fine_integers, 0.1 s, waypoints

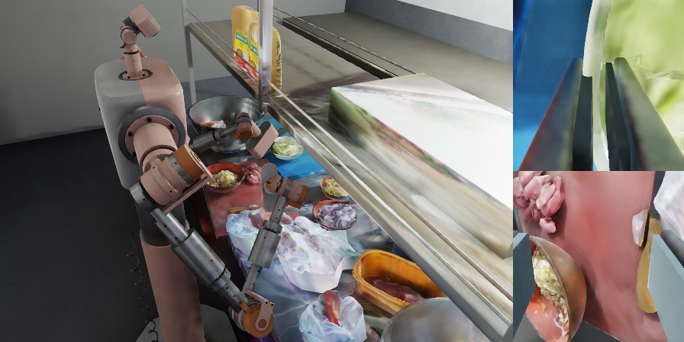R 349 -118 178, 23 72 -66, -20 -63 -75, 40. L 542 245 77, 57 21 -80, 75 27 60, 4. Camera -67 -1056 962, 31 77 -56, 93 -37 0
34866,-11762,17777,-22672,3554,-1677,4039,54246,24500,7677,15325,21923,7354,378

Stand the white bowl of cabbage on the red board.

34824,-11668,17879,-22650,3481,-1675,4015,54201,24448,8261,15273,21989,7276,0
